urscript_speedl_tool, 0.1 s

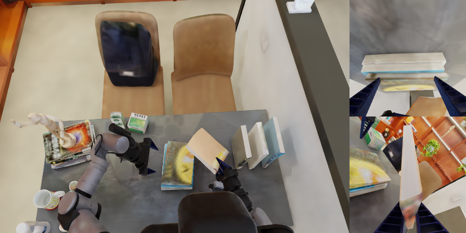R 179 1098 275, -45 16 88, 53 -74 41, 18. L -94 1176 296, 50 87 -4, 8 0 100, 103. Camera 1268, 0 91 41, 100 0 0

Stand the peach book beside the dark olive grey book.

speedl(in_tool([-0.046, 0.061, -0.011, -0.11, -0.50, 0.83]), a=5) # right
rq_move(255) # right
speedl(in_tool([0.000, 0.000, 0.000, 0.00, 0.00, 0.00]), a=5) # left
rq_move(0) # left
